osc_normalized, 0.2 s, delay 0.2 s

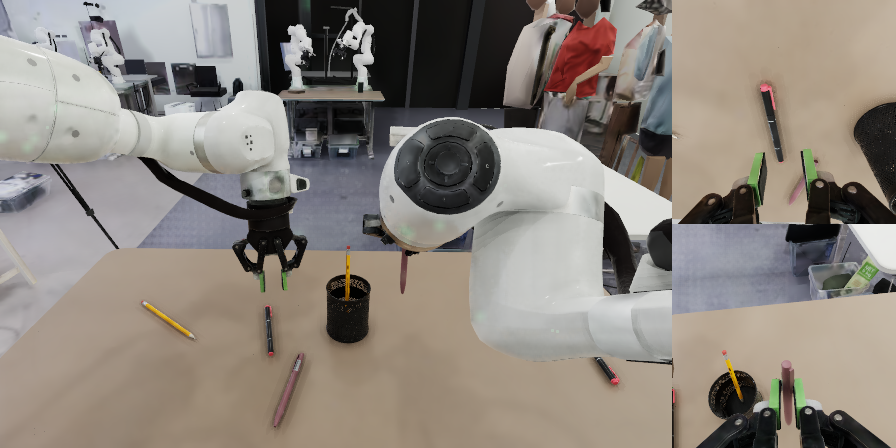R 519 -114 243, 79 -9 -60, -10 -99 2, 9. L 591 115 90, -23 -4 -97, 18 -98 -1, 31. Camera -8 -7 535, 89 1 -47, 1 -100 1

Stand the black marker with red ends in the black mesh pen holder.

[0.004, 0.004, -0.003, 0.002, 0.004, 0.000, 0.99, 0.009, 0.026, -0.058, -0.015, 0.063, 0.014, 0.25]
